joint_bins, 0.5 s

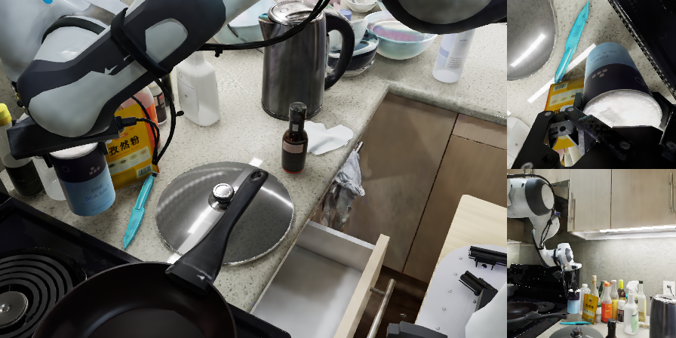R joints 13 31 -1 -94 -15 133 62, 714 115 155, 18 -17 -97, 64 77 -1, 85. Camera 166 477 669, 37 -64 -68, -86 -50 0

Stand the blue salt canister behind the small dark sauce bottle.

114 108 126 96 135 148 80 130
